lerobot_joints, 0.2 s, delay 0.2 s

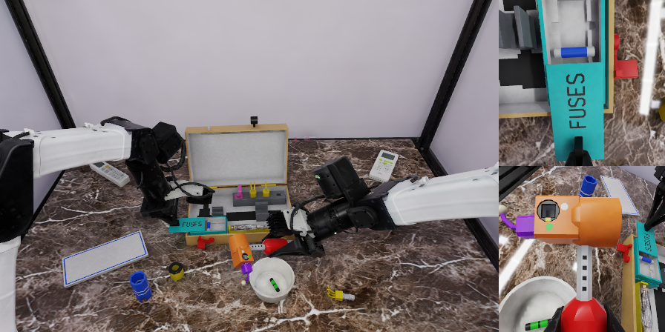R joints 43 100 55 -3 -44 -56, 242 -41 103, -7 85 -53, 93 25 27, 30. L joints -28 117 92 -59 8 59, 352 186 60, 1 -18 -98, -100 -4 0, 6. Camera -169 -1 663, 76 0 -65, 0 -100 -1
{"right_j1.pos": 43.3, "right_j2.pos": 100.2, "right_j3.pos": 55.3, "right_j4.pos": -2.7, "right_j5.pos": -43.8, "right_j6.pos": -56.1, "right_grip.pos": 31, "left_j1.pos": -27.8, "left_j2.pos": 116.7, "left_j3.pos": 91.5, "left_j4.pos": -58.9, "left_j5.pos": 8.0, "left_j6.pos": 59.1, "left_grip.pos": 7}

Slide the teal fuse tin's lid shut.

{"right_j1.pos": 43.3, "right_j2.pos": 100.2, "right_j3.pos": 55.3, "right_j4.pos": -2.6, "right_j5.pos": -43.8, "right_j6.pos": -56.1, "right_grip.pos": 18, "left_j1.pos": -32.4, "left_j2.pos": 121.5, "left_j3.pos": 98.5, "left_j4.pos": -60.8, "left_j5.pos": 7.1, "left_j6.pos": 54.3, "left_grip.pos": 0}
